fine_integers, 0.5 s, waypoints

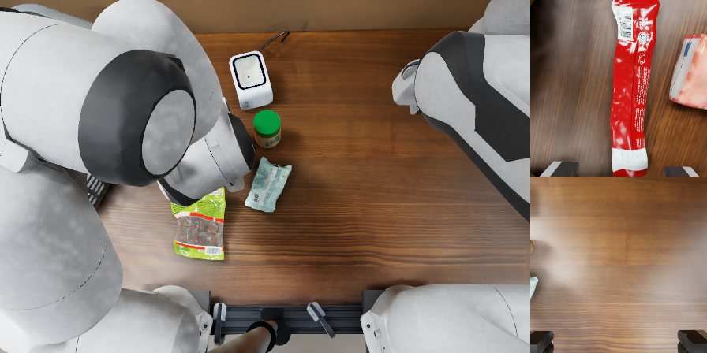R 335 -257 339, 0 2 -100, -2 -100 -2, 78. L 368 119 49, 1 -15 -99, 98 22 -2, 52. Camera 26 26 902, 32 2 -95, 0 -100 -2
33542,-25732,33851,-31177,257,-50,7800,36796,11912,4937,18930,23717,-1709,5172

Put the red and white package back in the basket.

33540,-25731,33850,-31177,257,-49,7800,37411,11554,1664,18874,23499,-1550,5143
